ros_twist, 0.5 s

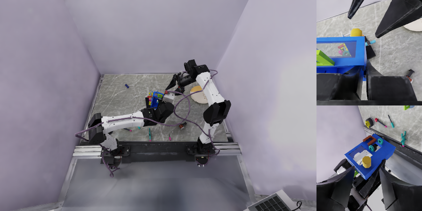R 302 -73 306, -2 81 -58, -28 -56 -78, 54. L 246 -43 259, 92 -25 -31, -30 -95 -13, 6. Camera -196 22 937, 53 -3 -85, -2 -100 2

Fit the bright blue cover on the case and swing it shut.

right_twist: {linear: {x: 0.000, y: 0.000, z: 0.000}, angular: {x: 0.00, y: 0.00, z: 0.00}}
right_gripper: {position: 0.054}
left_twist: {linear: {x: 0.000, y: -0.001, z: 0.000}, angular: {x: 0.00, y: 0.00, z: 0.00}}
left_gripper: {position: 0.000}
